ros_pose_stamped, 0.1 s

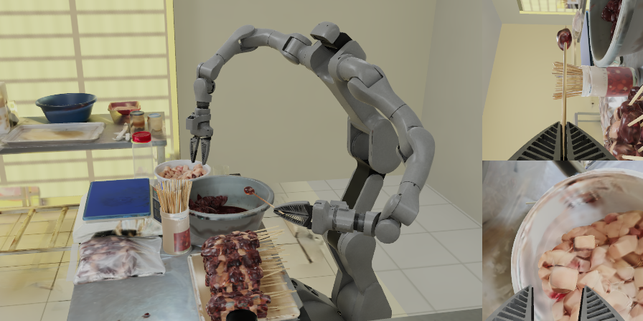R 442 -349 137, 13 11 -98, 64 -77 0, 48. L 384 404 225, 77 -64 -1, -1 1 -100, 2. Camera 968 1692 905, -32 -88 -34, -94 34 0
right_pose: {position: {x: 0.4419, y: -0.3486, z: 0.1373}, orientation: {x: -0.937, y: -0.338, z: -0.082, w: 0.030}}
right_gripper: {position: 0.0481}
left_pose: {position: {x: 0.3840, y: 0.4039, z: 0.2248}, orientation: {x: -0.300, y: 0.643, z: -0.638, w: 0.298}}
left_gripper: {position: 0.0023}

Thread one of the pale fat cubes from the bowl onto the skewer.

right_pose: {position: {x: 0.4453, y: -0.3485, z: 0.1269}, orientation: {x: -0.937, y: -0.338, z: -0.083, w: 0.031}}
right_gripper: {position: 0.0491}
left_pose: {position: {x: 0.3841, y: 0.4040, z: 0.2247}, orientation: {x: -0.300, y: 0.643, z: -0.638, w: 0.298}}
left_gripper: {position: 0.0000}
